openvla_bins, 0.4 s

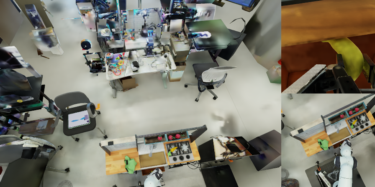R 141 1005 1805, -12 5 99, -99 1 -12, 26. Camera 1851, 0 -50 -86

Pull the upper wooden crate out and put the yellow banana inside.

97 138 136 129 125 131 0
